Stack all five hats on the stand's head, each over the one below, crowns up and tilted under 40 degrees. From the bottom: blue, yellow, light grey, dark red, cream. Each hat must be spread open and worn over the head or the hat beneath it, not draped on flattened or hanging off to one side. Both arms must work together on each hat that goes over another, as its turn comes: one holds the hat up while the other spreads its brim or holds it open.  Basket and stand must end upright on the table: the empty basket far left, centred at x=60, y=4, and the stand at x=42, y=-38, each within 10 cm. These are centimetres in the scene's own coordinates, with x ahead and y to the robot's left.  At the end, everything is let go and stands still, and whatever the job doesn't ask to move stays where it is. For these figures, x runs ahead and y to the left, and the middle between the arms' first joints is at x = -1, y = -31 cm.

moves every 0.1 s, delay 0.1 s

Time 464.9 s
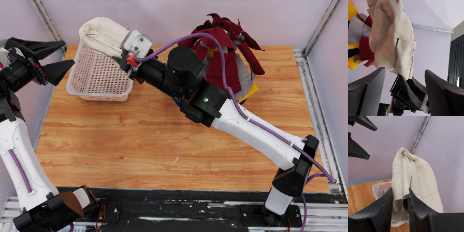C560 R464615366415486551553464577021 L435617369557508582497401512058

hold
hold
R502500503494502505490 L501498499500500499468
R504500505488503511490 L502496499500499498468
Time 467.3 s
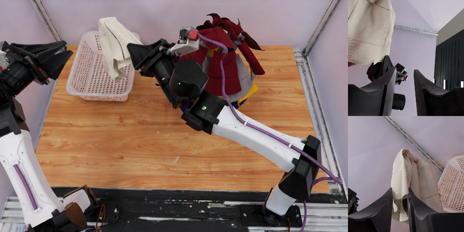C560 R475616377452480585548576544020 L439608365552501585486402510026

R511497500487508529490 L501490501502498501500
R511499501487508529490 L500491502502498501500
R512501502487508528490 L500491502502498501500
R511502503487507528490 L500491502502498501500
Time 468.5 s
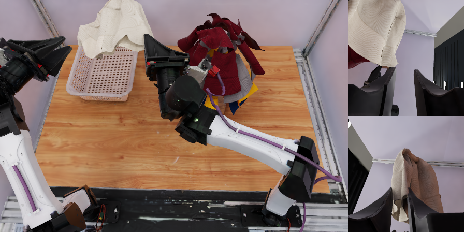C560 R487612377488478597481596520020 L439605365550500587486401508026

R496521504497506526490
R496521503497506526490
R497520503497506526490
R496519502497506526490
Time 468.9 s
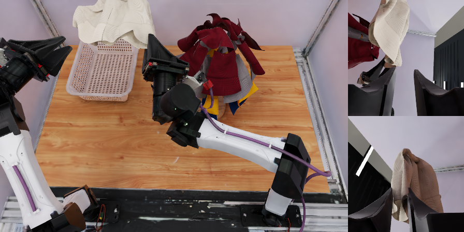C560 R489613377502477597454586521020 L439605365550500587486401508026

R496517502498506526490
R497514501498506527490
R497509501499504520490
R496506500499502513490
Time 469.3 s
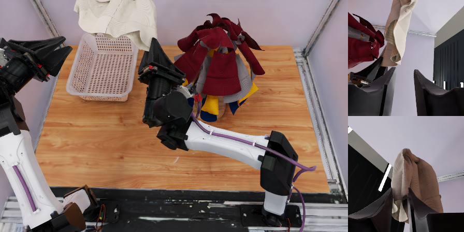C560 R490617377514480597436573524020 L439605365550500587486401508026

R494505501499501506490
R490506502
R487508502
R485511503499499497490
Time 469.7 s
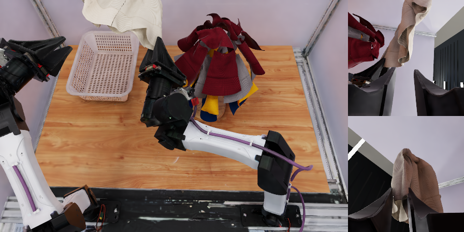C560 R492615377518481597430567526020 L439605365550500587486401508026

R485512502499498496490
R489509502499499496490
R494502500
R498499500
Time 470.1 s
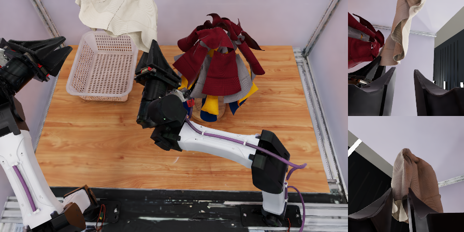C560 R489618377517482597431569524020 L439605365550500587486401508026

R499498500
hold
hold
hold
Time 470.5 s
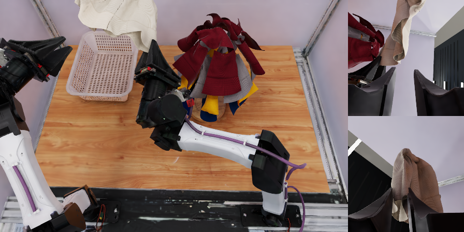C560 R489618377516482597432569524020 L439605365550500587486401508026

hold
hold
hold
hold
L503500506500500500490
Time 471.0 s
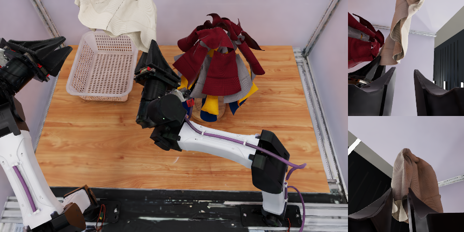C560 R489618377516482597432569524020 L439605365550500587486401508026

L507500512500500500490
L509500516500500500492
L505501520
L500502520500496500500
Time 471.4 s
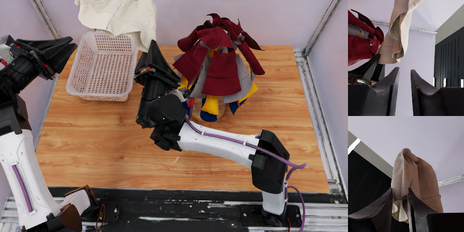C560 R489618377516482597432570524020 L444605367553500585486401509017

L497501516501496500500
L497499513502496500500
L498499513502497501500
L500499514
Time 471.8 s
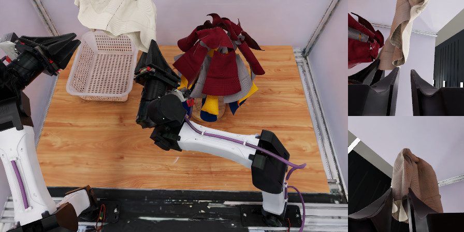C560 R488618377516482597432570524020 L444605370551500586485401509017

L501500515
L500500514
L498499511
L497498508502498501500
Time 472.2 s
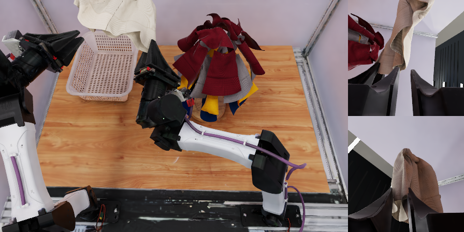C560 R488618377516482597432570524020 L445606372551501586485402511017

L496497506503498501500
L497497505503499501500
L497497505503499501500
L497498505
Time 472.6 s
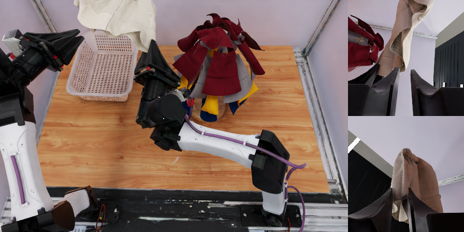C560 R488618377516482597432570524020 L445606373551501586485402510017

L498499504
L498500503
L499501502
L499502501
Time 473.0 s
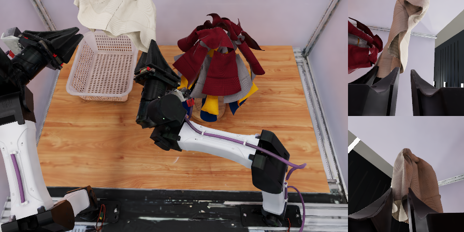C560 R488618377516482597432570524020 L445605374550499586486401508017

L499502501
L499503501
L499503501
L499503501
L500503501
L500503501
L500503501
L503505505
L506507509
L509507514
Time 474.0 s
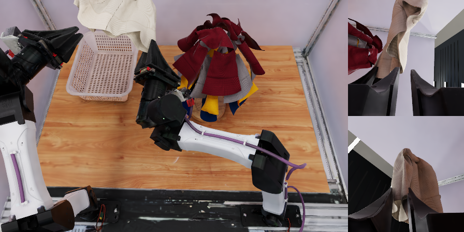C560 R488618377516482597432570524020 L445605374550499587486401507017

L510507516
L509504518
L508502517
L507500516
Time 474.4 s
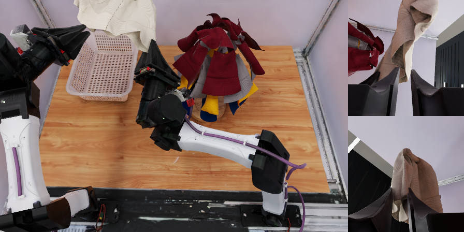C560 R488618377516482597432570524020 L448608379551501586485402510017

L506497513
L506494510503499501500
L504492505503499501500
L505489503504499501500
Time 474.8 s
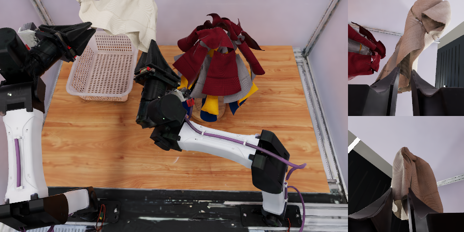C560 R488618377516482597432570524020 L450610384550503586485402512017

L505488503504500501500
L507487504504500501500
L507487504505500501500
L507487502505500501500
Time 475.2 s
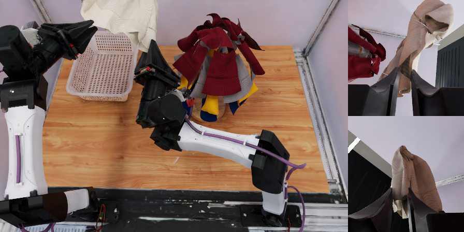C560 R488618377516482597432570524020 L450610386550503587485402512017

L505487499505501501500
L504487497505501501500
L504487497504501501500
L504487496504501501500
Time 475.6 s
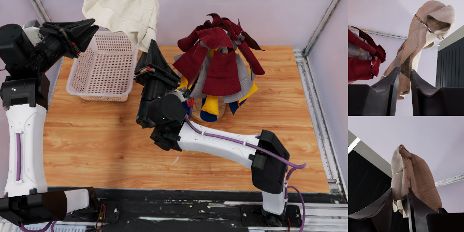C560 R488618377516482597432569524020 L451610387549503587485402512017

L504487496504501501500
L504490496504501501500
L503493496503501501500
L502496497
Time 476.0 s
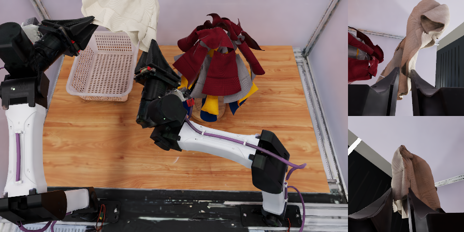C560 R489618377516482597432569524020 L451608387549501587485402510017

R499502500 L501496498
R499502500 L501496498
R499502500 L501496498
R499502501 L501497498
R499502501 L501498498
R499502501 L501498498
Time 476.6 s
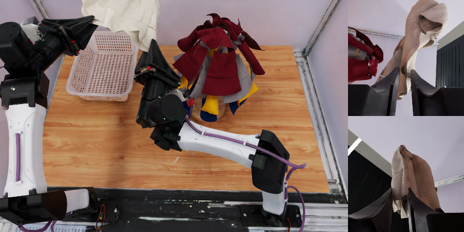C560 R489618377516481597431569524020 L451608387549501587486401509017

R499502500
R499502500
R499502500
R499502501 L496500494
R499502501 L492500489
R499502501 L489501485
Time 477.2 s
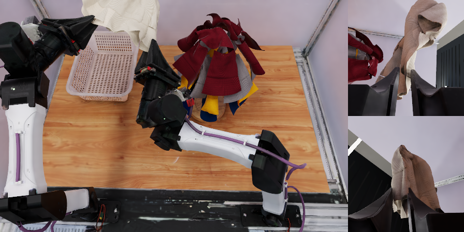C560 R489618377516481597431568524020 L452607386549500587486401508017

R499502500 L488502483
R499502500 L489506484
R499502501 L492511491497502499500
R500503501 L492514494495501499500
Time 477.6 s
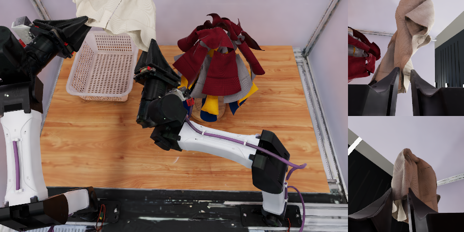C560 R488617377515481597431568524020 L449604382549497587487401504017

R501503501 L491514495495501499500
R501503501 L490514494495500499500
R501503501 L489513493495500499500
R502502501 L491513494495500499500
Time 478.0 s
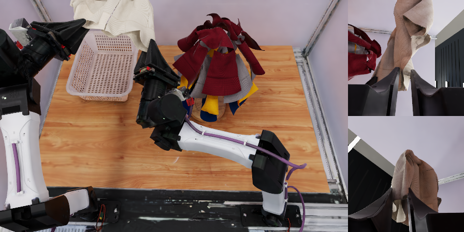C560 R488618377514481597432569524020 L448604379550497586487401504017

R502502501 L492513496495500499500
R502502501 L493514499495499499500
R502502501 L493514500495499499500
R502502501 L493514501495499498500
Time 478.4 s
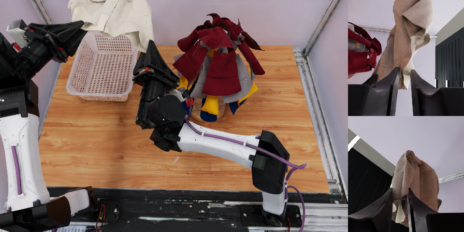C560 R487618376514481597432569523020 L447604378551497586487401504017

R502502501 L493514501495499498500
R502502501 L494512502496498498500
R503501501 L495508503497498499500
R503500500 L497506503497498499500
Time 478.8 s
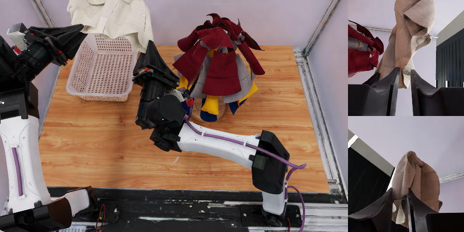C560 R487618377514481597433571523020 L447606378551499586487401506017

R503500500 L497503503
R502499500 L498503503
R499497499502498502490 L499503503
R499496499502498502490 L500502502
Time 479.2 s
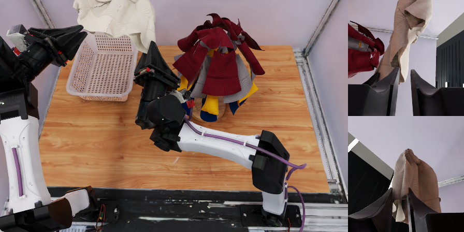C560 R488619377517483597434571523020 L446607378551499586487401507017

R498497499502498502490 L500502502
R498496499502498502490 L500501502
R498497499502498502490
R498497499502498501490
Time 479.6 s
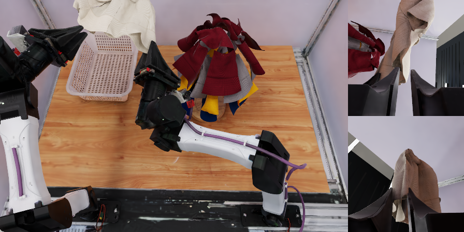C560 R488619377517483597433571524020 L446608378550500587486401508017

R498497500
R498498500
R498499500
hold
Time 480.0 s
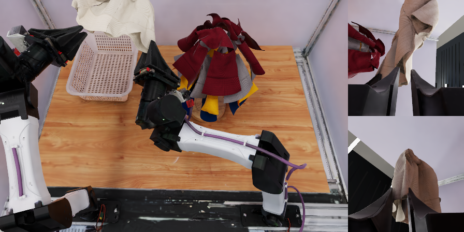C560 R488618377516482597432569524020 L446608378550500587486401508017

hold
hold
hold
hold
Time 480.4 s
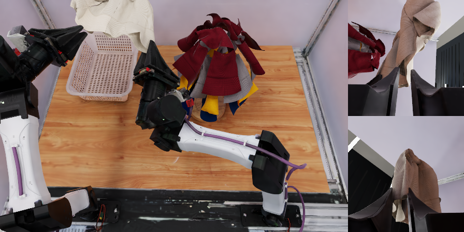C560 R488618377515482597432570524020 L446608379550501587486401509017

L500498499
L500500504
L500502508
L501502512
L502501514
L506498513
L508495512504501501500
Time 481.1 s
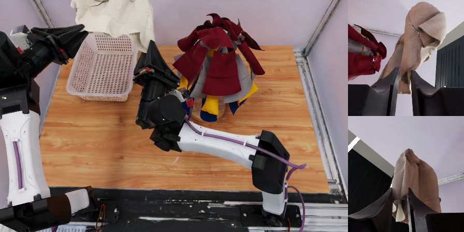C560 R488618377515482597432570524020 L445611383550503587485402512017

L506488508504501501500
L503483504504500501500
L501479501504500501500
L501480499503500501500
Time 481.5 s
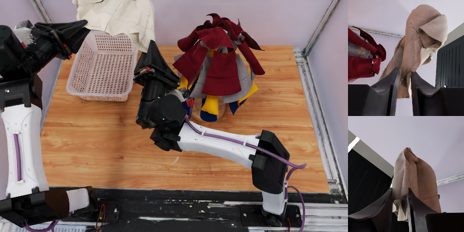C560 R488618377515482597432570524020 L446608386550501587486402510017

L501482499
L501484500
L501488499
L501492498
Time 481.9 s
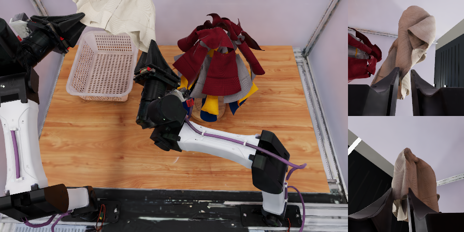C560 R488618377516481597431568524020 L446604386550501587486402510017

R498501500 L502494496
R498501500 L502494496
L502493496
L502493496
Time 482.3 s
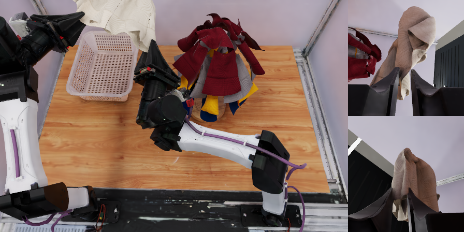C560 R488618377515481597431568524020 L446605386550502587486402511017

L501493497
L501494497
L502495497
L501496498
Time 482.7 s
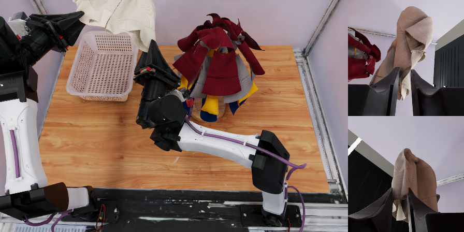C560 R488618377515481597431568524020 L446604386550502587486402510017

L501496498
L501496498
L501497499
L501498499
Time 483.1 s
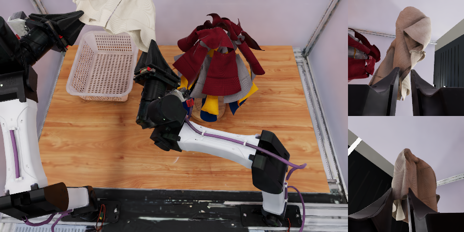C560 R488618377515481597431568524020 L446603386549501587486401509017

hold
hold
L501498499
L501498499
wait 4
L497503492501500500505
L494508486501500500505
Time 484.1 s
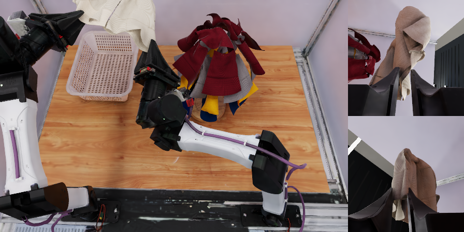C560 R488618377515481597431568524020 L446603386549501587486401509017

L490513477501500502500
L487519472501500504500
L483522469503501509500
L482526468504501514500
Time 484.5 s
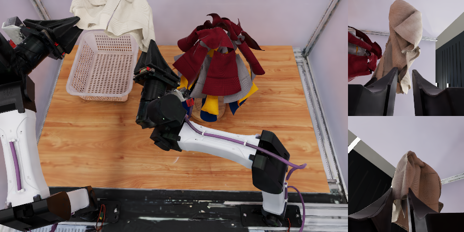C560 R488618377515482597433570524020 L444604378548498587490401503021

L483530471506501519500
R503498499501500504490 L486536475505502521500
R504497499501500505490 L491544484503502522500
R504497499501500505490 L493549491502501523500
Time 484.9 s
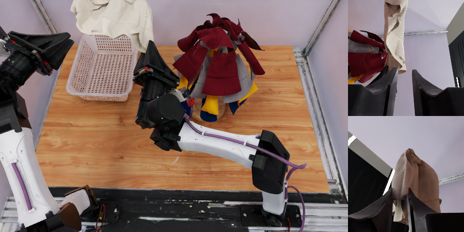C560 R487619377515482597435573523020 L440605368548496588509401490021

R504497499501500505490 L496552496501500523500
R503497499501500505490 L496554498501499523500
R501496500500498497490 L496554499501498523500
R498494501499497488490 L496554500501498523500
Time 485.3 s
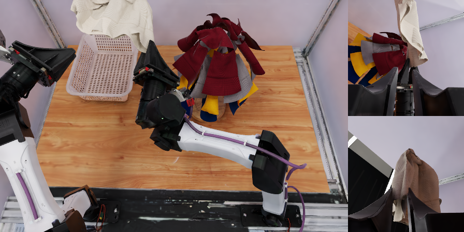C560 R487619377515482597434572523020 L441612364549498587534408479021

R495494503498496479490 L496554501501497523500
R493491502498495473490 L496554501501496523500
R493489503498494470490 L496555501501496523500
R492490505497494467490 L495555501501495524500
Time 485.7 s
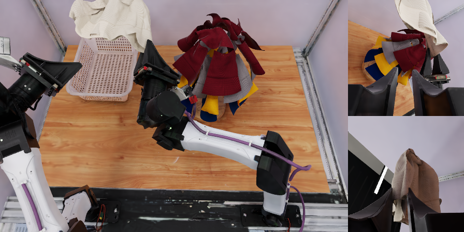C560 R486618377511483598443580520020 L442621361548500587555423469021

R490491506497493466490 L494555502501495524500
R490490506497493466490 L494555502501495524500
R490489504498493467490 L494555502501495524500
R491489503498494467490 L493557503500494524500
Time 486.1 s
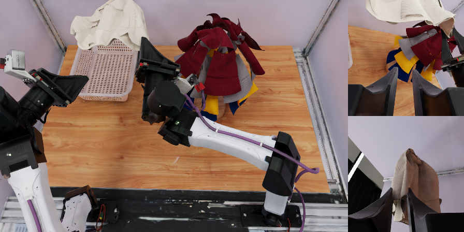C560 R483617379500485599470594514020 L444629357546501589576447461021

R491491501500494468490 L493556502500494524500
R491493500501495468490 L493556502501494524500
R490496499503495468490 L494555501501494525500
R490496498504496468490 L496555502501494525500
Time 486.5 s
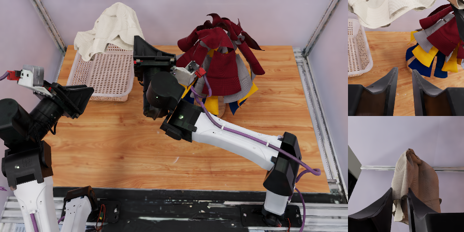C560 R479616379491487599496599513020 L445638355544502590586471459021

R490496498505496469490 L499551503501494526500
R489496498505496469490 L500550504500494527500
R487498499506496469490 L500549505500493528500
R485501499506496469490 L500550505499491529500
